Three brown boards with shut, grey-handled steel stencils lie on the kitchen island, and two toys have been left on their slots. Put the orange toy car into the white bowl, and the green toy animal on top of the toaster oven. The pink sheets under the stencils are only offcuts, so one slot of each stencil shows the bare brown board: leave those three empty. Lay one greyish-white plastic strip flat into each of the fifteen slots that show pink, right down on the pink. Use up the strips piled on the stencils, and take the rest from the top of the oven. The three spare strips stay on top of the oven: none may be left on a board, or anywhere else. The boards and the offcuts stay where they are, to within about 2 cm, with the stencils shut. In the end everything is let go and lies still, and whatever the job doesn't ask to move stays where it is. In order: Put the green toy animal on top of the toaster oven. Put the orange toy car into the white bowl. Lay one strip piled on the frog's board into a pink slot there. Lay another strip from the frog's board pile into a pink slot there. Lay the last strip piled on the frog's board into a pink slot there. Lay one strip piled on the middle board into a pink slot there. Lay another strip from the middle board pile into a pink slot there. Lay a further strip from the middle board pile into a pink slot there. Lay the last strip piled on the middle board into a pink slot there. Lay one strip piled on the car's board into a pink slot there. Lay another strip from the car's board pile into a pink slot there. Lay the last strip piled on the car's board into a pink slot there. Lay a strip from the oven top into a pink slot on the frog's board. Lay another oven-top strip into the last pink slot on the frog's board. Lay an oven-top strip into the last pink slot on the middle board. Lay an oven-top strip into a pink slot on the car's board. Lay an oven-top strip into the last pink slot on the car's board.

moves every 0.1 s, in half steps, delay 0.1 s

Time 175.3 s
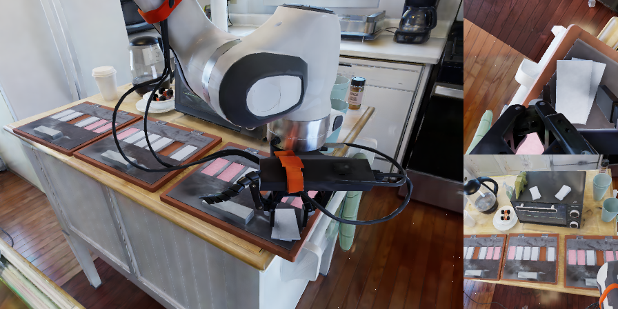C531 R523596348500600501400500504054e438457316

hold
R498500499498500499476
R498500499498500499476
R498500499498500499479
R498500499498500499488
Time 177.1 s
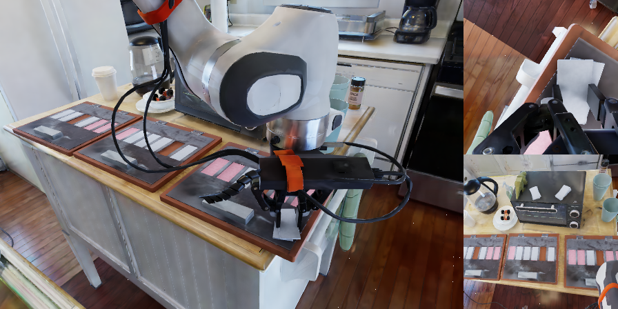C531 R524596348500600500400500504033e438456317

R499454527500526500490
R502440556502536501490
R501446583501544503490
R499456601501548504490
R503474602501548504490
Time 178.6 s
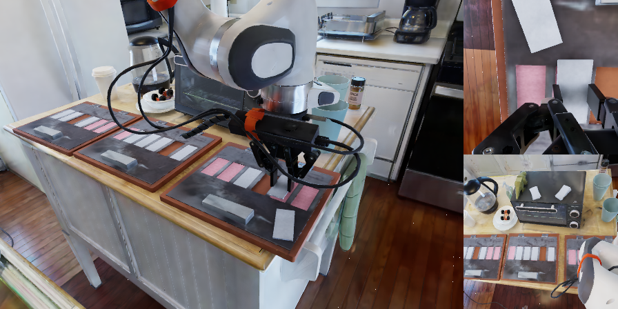C531 R524593372502600498415502553034e439457329

R514520515503502503490
R514518515
R516514516
R516508516
R516506516
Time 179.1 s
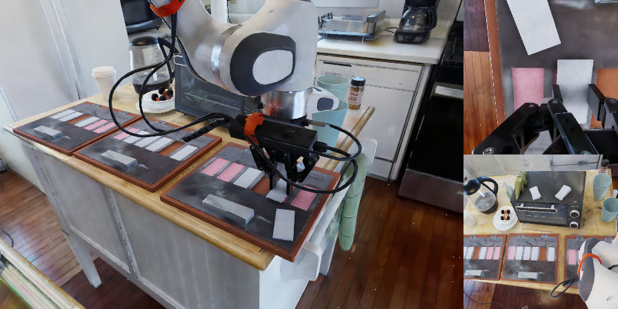C531 R524595372501600498416502554034e441458330

R516504516
R516504516
R513504513
R507504511
R502502507
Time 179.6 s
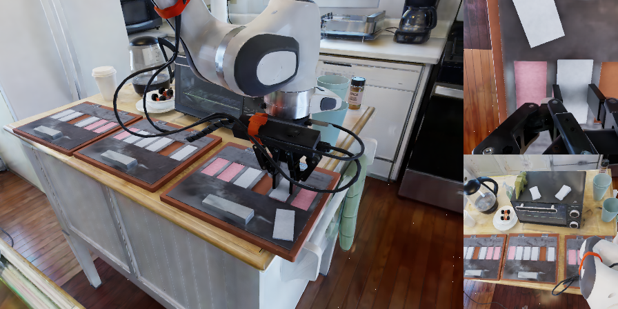C531 R526596373501600499416502554034e442459330

R499500504
R495498502
R494496500
R494496500
R494496500
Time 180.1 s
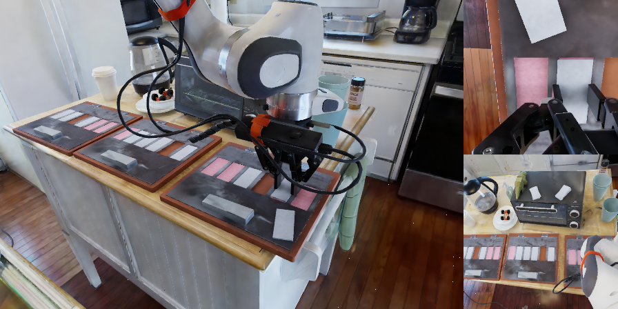C531 R526597374501600500416501555034e443460330

R496496499
R497496497
R498496495
R499496496
R499496496
R499496496
R499496496
R499496496
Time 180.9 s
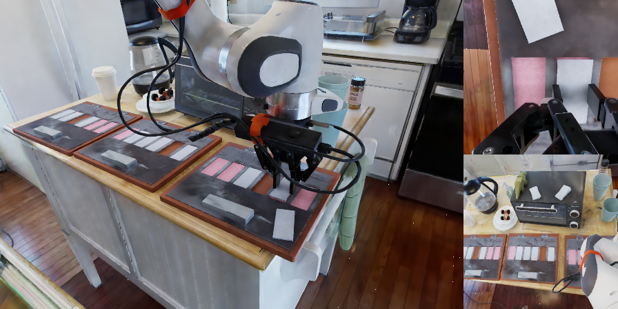C531 R526596374500600500416500554034e443460330

R499498497
R497498497
hold
hold
R496500501
R496500501
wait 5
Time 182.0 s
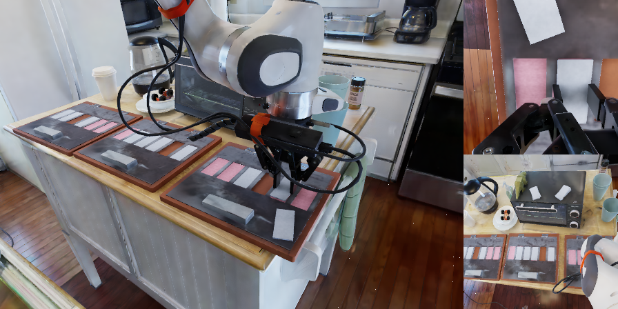C531 R526596374500600500416500554034e442460330

hold
R500502500500502500514
R500504500502502501511
R500504500500502500511
R502504501500500500506
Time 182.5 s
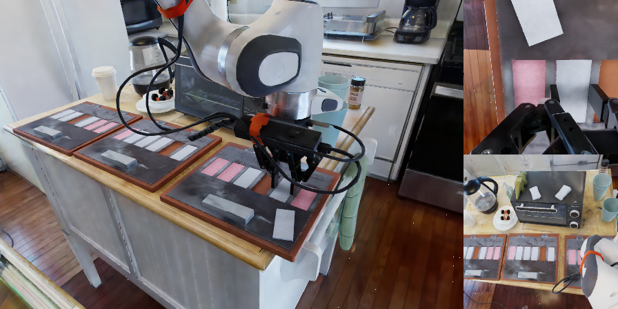C531 R525596374500600500416500554042e442460330

R502504501
R504504501
R502504501
R504504501
R504504501
R504504501
R504504501
R504504501
R504504501
R504504501
R504504501
R502504501500500500485
R500504500500500500485
R500502500501500498487
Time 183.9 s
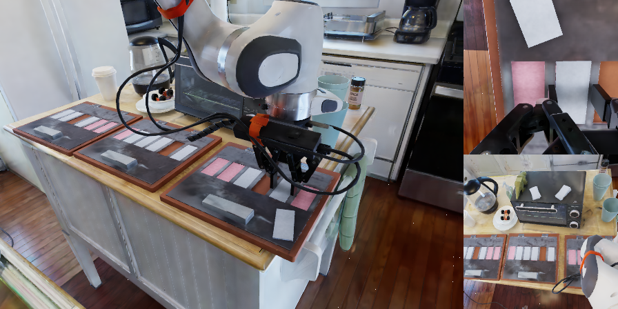C531 R525596374499600500416500555038e442460330

hold
hold
hold
R501486498501496498524
R501472498501492498524
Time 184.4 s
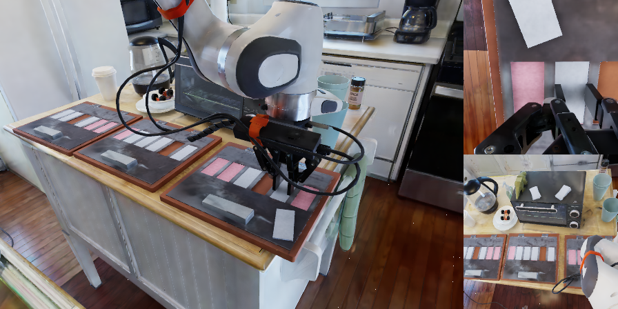C531 R525597374499600500416500554030e442460330

R497456472501482498521
R493442447500474500512
R486446417500470500500
R475456399499468502500
R467474398499468504500
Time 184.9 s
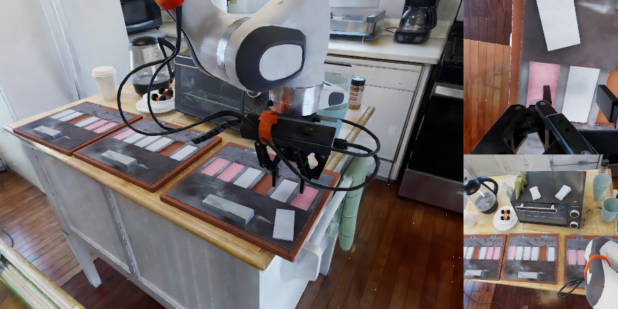C531 R527592368501600501410501543053e440458326

R465486410499472504500
R469494430499476502500
R474502453500480500500
R481508470501482498500
R484510480501484498500
